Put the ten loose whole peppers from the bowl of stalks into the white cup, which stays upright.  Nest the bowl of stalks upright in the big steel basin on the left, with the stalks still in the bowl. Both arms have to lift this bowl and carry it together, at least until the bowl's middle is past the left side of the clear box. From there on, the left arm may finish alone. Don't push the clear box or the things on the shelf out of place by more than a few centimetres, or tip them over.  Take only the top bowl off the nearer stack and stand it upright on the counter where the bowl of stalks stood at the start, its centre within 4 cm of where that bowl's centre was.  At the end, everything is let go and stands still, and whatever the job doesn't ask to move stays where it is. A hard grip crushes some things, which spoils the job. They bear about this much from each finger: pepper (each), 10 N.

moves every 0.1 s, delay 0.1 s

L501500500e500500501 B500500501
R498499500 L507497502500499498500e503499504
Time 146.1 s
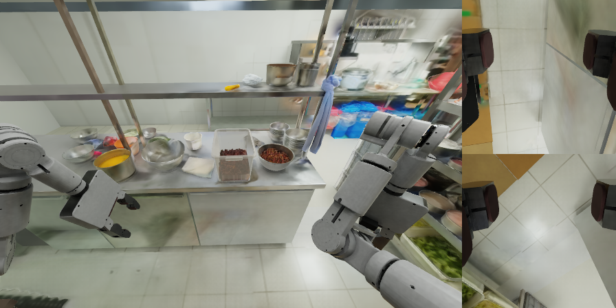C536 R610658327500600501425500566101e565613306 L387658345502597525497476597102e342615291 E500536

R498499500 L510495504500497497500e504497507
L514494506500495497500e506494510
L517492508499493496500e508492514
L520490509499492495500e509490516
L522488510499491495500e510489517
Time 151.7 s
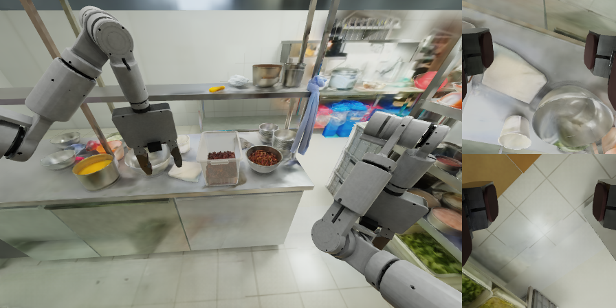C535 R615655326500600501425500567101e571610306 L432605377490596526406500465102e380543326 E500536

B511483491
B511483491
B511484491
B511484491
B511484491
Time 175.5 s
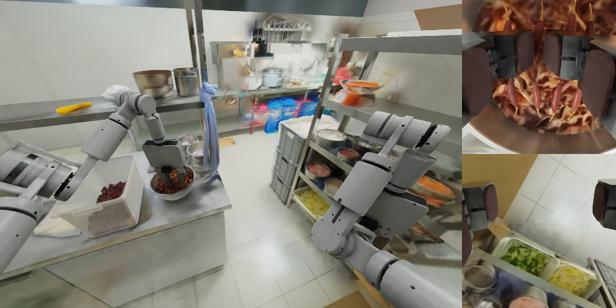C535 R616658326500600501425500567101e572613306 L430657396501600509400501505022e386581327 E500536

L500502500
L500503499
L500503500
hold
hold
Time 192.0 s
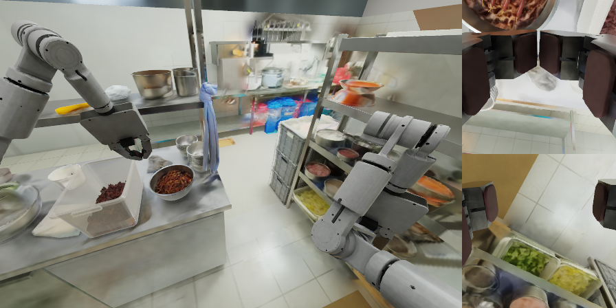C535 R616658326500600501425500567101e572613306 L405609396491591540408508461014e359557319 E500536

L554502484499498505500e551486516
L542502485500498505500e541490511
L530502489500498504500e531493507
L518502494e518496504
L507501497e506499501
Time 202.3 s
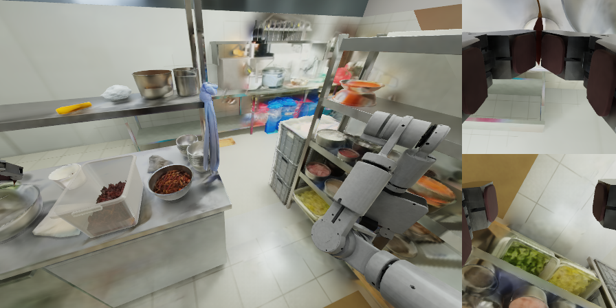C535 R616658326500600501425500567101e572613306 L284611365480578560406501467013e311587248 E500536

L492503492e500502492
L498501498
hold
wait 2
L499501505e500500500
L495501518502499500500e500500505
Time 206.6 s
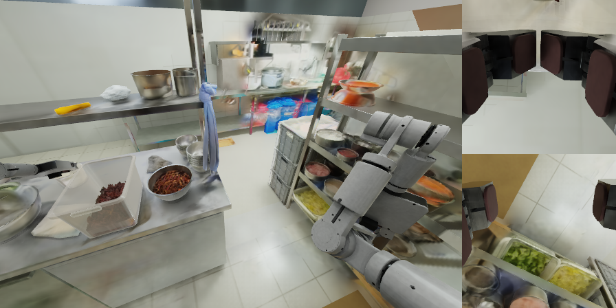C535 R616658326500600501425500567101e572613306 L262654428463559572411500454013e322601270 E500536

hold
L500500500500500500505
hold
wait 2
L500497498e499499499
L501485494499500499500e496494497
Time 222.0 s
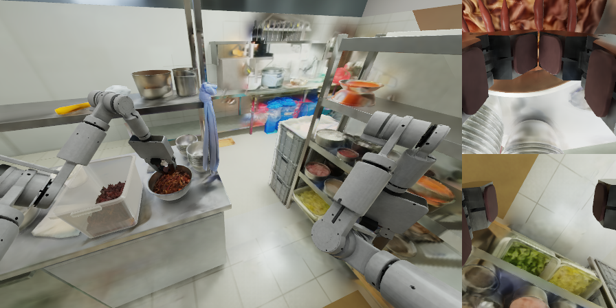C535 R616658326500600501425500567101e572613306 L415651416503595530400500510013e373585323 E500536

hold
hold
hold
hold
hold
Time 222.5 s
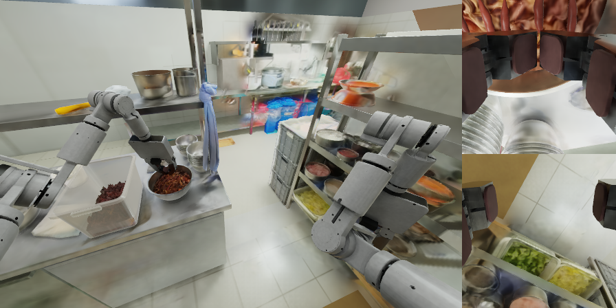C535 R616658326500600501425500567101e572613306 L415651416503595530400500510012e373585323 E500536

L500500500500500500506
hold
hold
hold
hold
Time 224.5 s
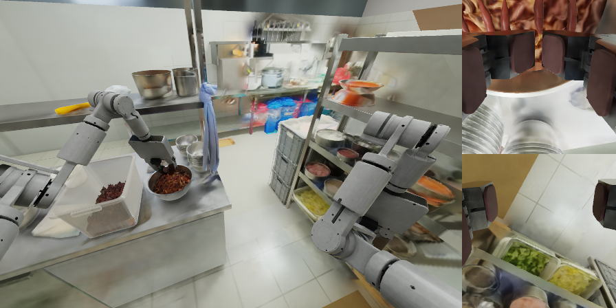C535 R616658326500600501425500567101e572613306 L415651416503595530400500510014e373585323 E500536

hold
hold
hold
L500500500500500500507
hold
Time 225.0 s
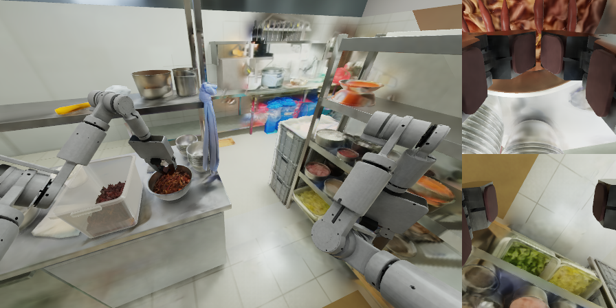C535 R616658326500600501425500567101e572613306 L415651416503595530400500510014e373585323 E500536

hold
hold
hold
hold
hold
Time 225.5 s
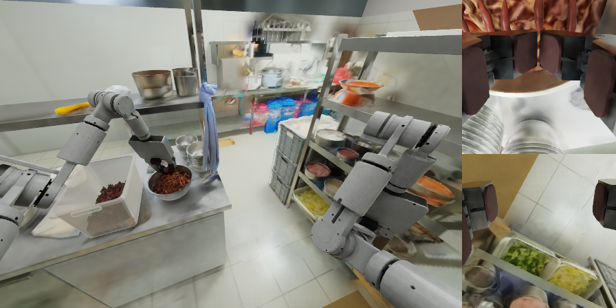C535 R616658326500600501425500567101e572613306 L415651416503595530400500510013e373585323 E500536

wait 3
L504501495498500500512
L507502490497500501512
L509502488497499501500
L509502489497499500500
L508502489497500500500
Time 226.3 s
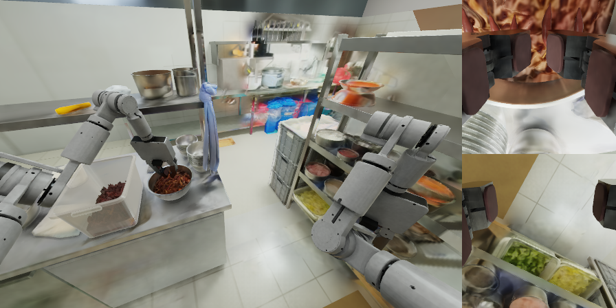C535 R616658326500600501425500567101e572613306 L417652411502597526400500509022e375584324 E500536

L508502489497500500500
L509502489497499500500
L508502490
L508502490498500500500
L508502489497500500500
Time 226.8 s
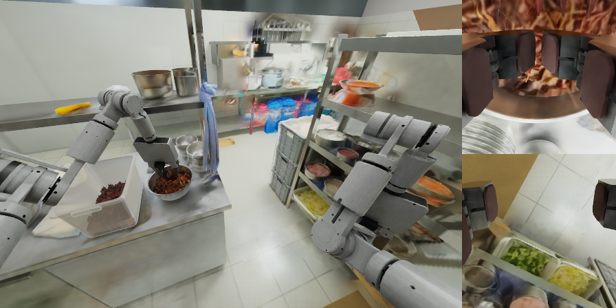C535 R616658326500600501425500567101e572613306 L421653406502598521400500508022e378584325 E500536

L509502488497499501500
L508502488497499501500
L509502489497500500500
L508502489497500500500
L508502489497499500500
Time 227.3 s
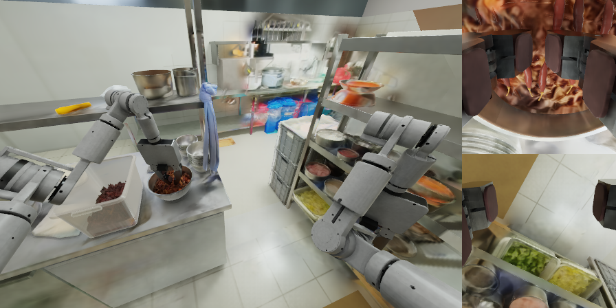C535 R616658326500600501425500567101e572613306 L426654400501599516400500507022e381584325 E500536

L508501490497499500500
L505506494
L502510499
L500510500
L500507500
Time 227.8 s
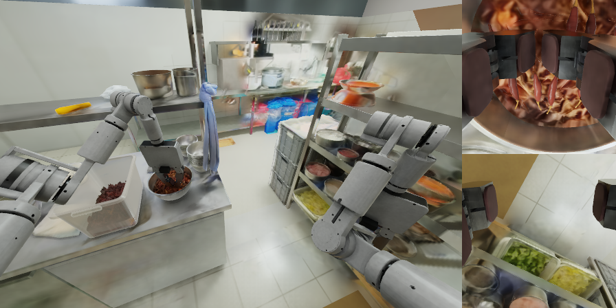C535 R616658326500600501425500567101e572613306 L428657397501599512400500506023e384584326 E500536

L500505500
L500504499
L501502497
L503501494
L505501492
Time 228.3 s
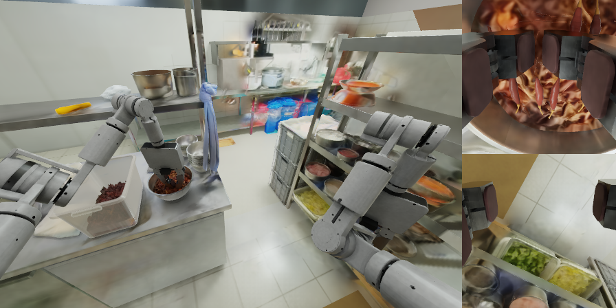C535 R616658326500600501425500567101e572613306 L429658396501599513400500506022e383586325 E500536

L505501491
L505500491
L506500491
L505501491
L505501491
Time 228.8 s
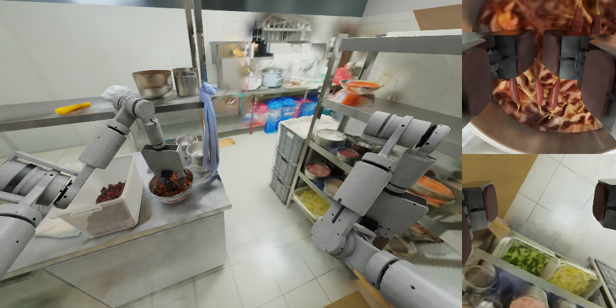C535 R616658326500600501425500567101e572613306 L432658392501599513400500506022e383587325 E500536

L503501495
hold
L500494499
L500488499
L500490500
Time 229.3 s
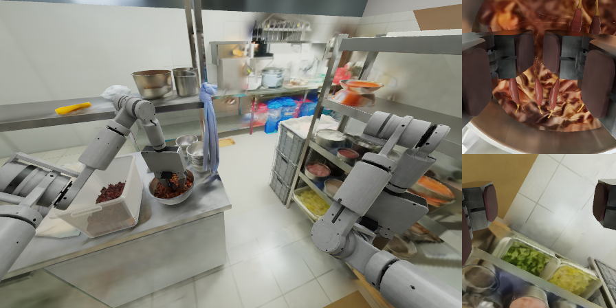C535 R616658326500600501425500567101e572613306 L432658389501599513400500507023e383588325 E500536

L497492505501500500492
L494492507502501500491
L492491508
L492492508
L492495509502500500500
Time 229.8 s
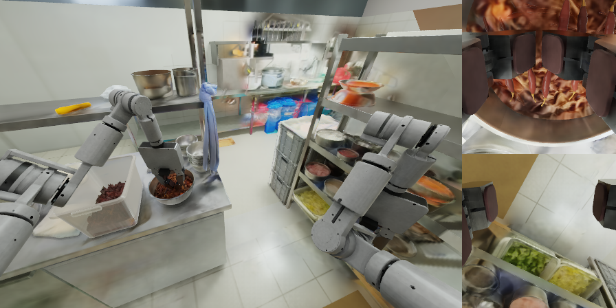C535 R616658326500600501425500567101e572613306 L430653391501599514400500507014e382585325 E500536

L492498510503500500500
L491500510503501500500
L491500509
L492500508502500499500
L493499508
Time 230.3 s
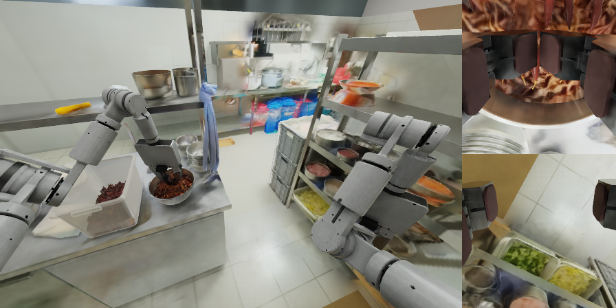C535 R616658326500600501425500567101e572613306 L426652397502598518400500508014e379585325 E500536

L494500506
L496500505501501500500
L495500505
L495499505502500500500
L496499505
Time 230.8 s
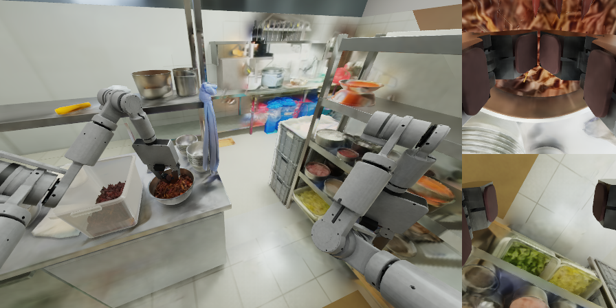C535 R616658326500600501425500567101e572613306 L424652400502598520400501509014e377585324 E500536

L496500504
L496500504
L497500504
L498500503501500500500
L498500502
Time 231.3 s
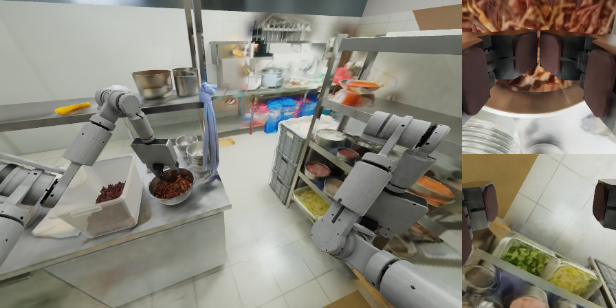C535 R616658326500600501425500567101e572613306 L422652401503598521400501509014e376585324 E500536

L497500502
L497500502501501500500
L498500502
L498500502
L499500502
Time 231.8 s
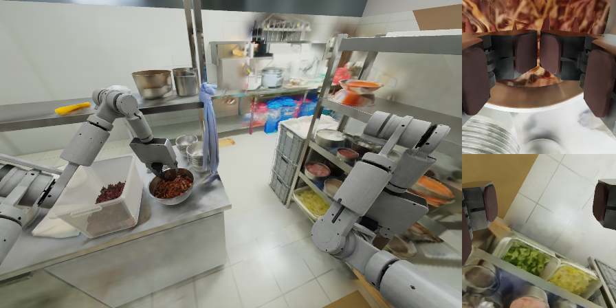C535 R616658326500600501425500567101e572613306 L421651403503597523400500510014e374585323 E500536

L499500502
L498500502
L498500502
L498500502501500500500
L499500502
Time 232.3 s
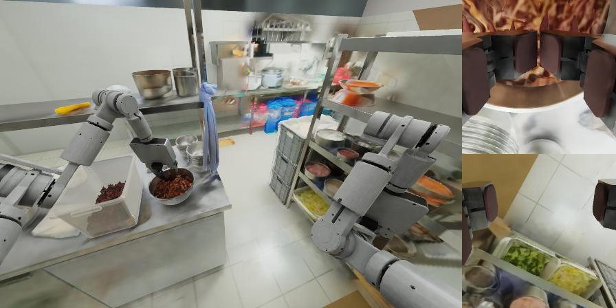C535 R616658326500600501425500567101e572613306 L420652404503597523401500510014e374585323 E500536

L499500502
L498500502
hold
hold
hold
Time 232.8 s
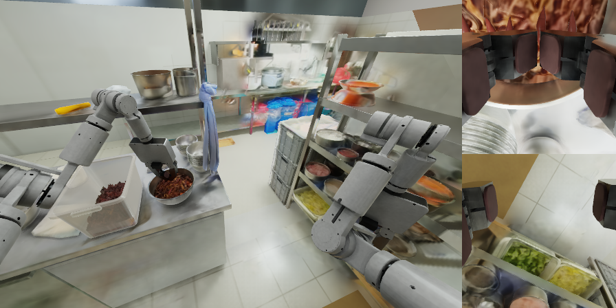C535 R616658326500600501425500567101e572613306 L420651404503597524401500510014e374585323 E500536

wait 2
L498504500501501500515
L497510499501502500515
L497513499
L498514500
L499509499
L499505499
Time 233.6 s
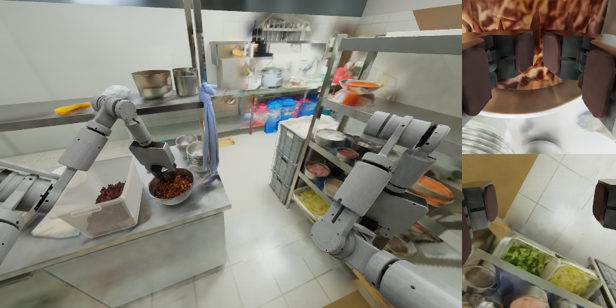C535 R616658326500600501425500567101e572613306 L418656405503597525401500511024e372588322 E500536

L500505500
L500505500499500500494
L500505500
L500505500
L500505499500500500494
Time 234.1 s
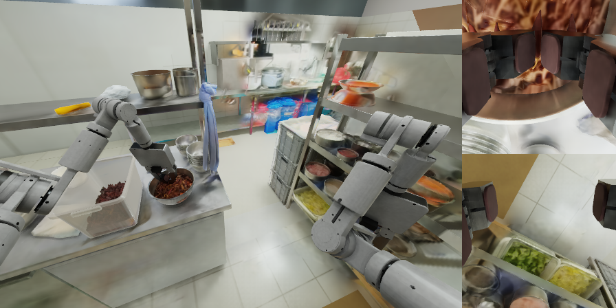C535 R616658326500600501425500567101e572613306 L418658405503597524401500512018e372589321 E500536

L500504499500500500494
L500503500
L500502500
hold
L500499500500500500508
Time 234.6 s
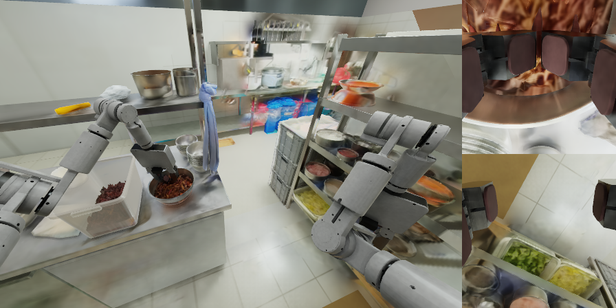C535 R616658326500600501425500567101e572613306 L418659405503597524401500512010e372590321 E500536

L500497500
L500496500
L500495500
L501492500
L500489500
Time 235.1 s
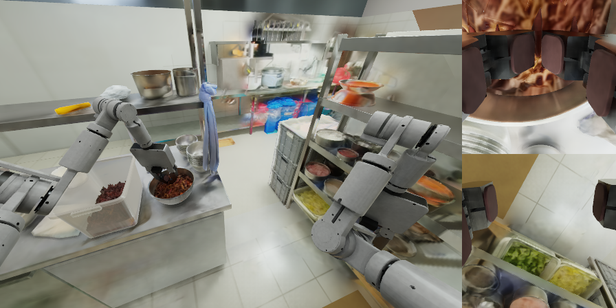C535 R616658326500600501425500567101e572613306 L418658405503597524401500512013e372589321 E500536

L500488502
L501487504500500500508
L501486505
L501491504
L501497501
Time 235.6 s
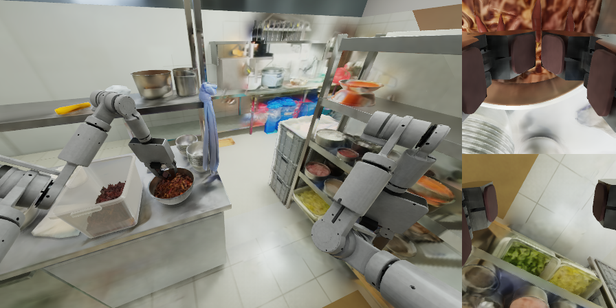C535 R616658326500600501425500567101e572613306 L418652406503597524401500512012e373585323 E500536

hold
L500501500500500500507
hold
hold
hold
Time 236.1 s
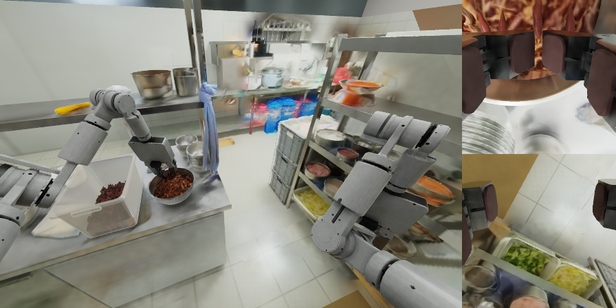C535 R616658326500600501425500567101e572613306 L418651406503597524401501512014e373584323 E500536

hold
hold
L500500500500500500507
hold
hold
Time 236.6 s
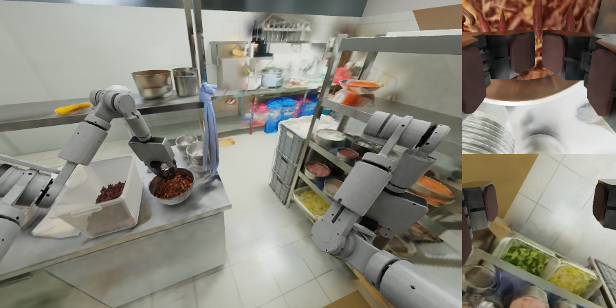C535 R616658326500600501425500567101e572613306 L418651406503597524401501512014e373584323 E500536

hold
hold
hold
hold
L500500500500500500508
hold
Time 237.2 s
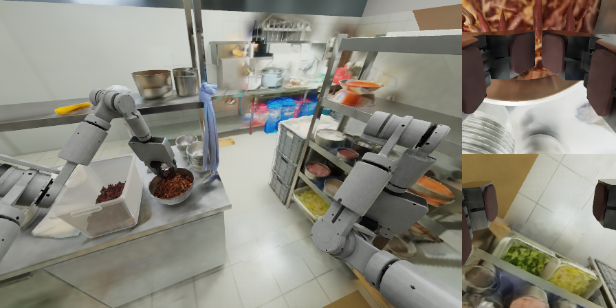C535 R616658326500600501425500567101e572613306 L418651406503597524401501512014e373584323 E500536

hold
hold
hold
hold
L500500500500500500507
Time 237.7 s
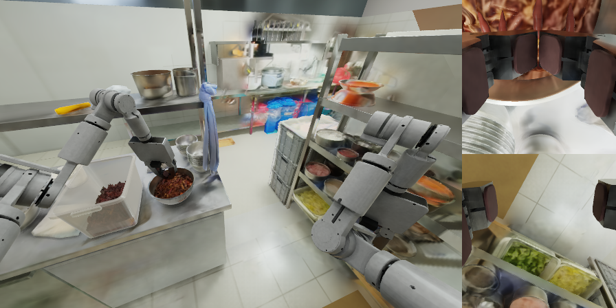C535 R616658326500600501425500567101e572613306 L418651406503597524401501512013e373584323 E500536

hold
hold
hold
hold
hold
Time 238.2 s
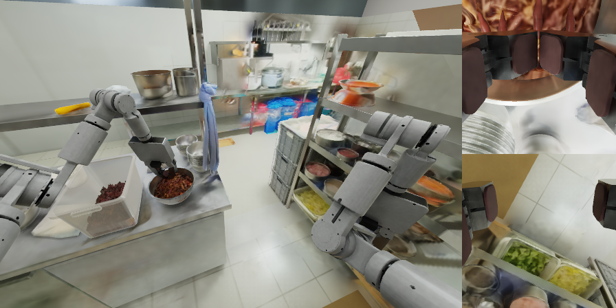C535 R616658326500600501425500567101e572613306 L418651406503597524401501512011e373584323 E500536

L500500500500500500506
hold
hold
hold
hold
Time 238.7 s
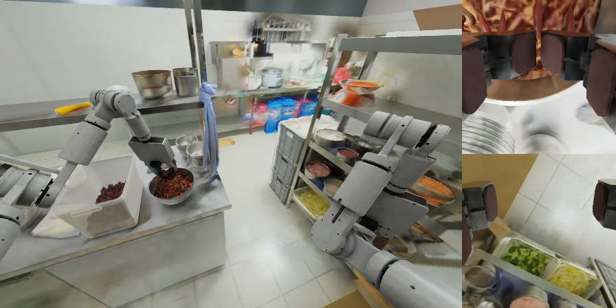C535 R616658326500600501425500567101e572613306 L418651406503597524401501512012e373584323 E500536

hold
hold
hold
hold
hold
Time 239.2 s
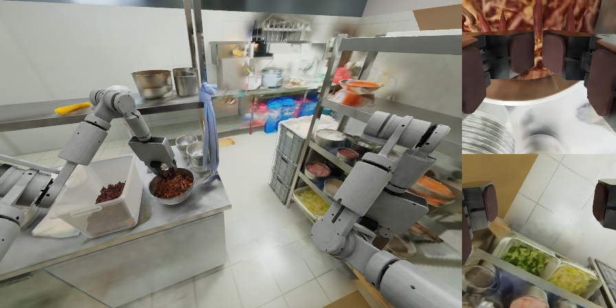C535 R616658326500600501425500567101e572613306 L418651406503597524401501512013e373584323 E500536

hold
hold
L500500500501500500507
hold
hold
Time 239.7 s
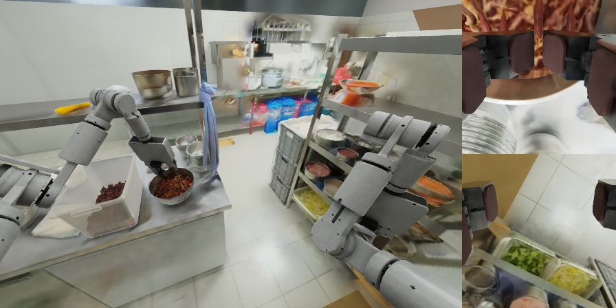C535 R616658326500600501425500567101e572613306 L418651406503597525401500512014e373585323 E500536

hold
hold
hold
L500500500500500500506
hold
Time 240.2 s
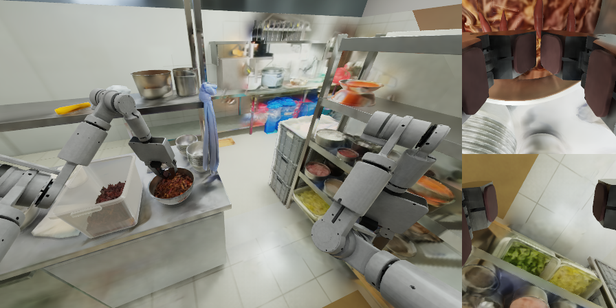C535 R616658326500600501425500567101e572613306 L418651406503597525401500512014e373585323 E500536

hold
hold
L500502497499500500515
L500504494498500500515
L500504494498500500500
L500503495498500500500
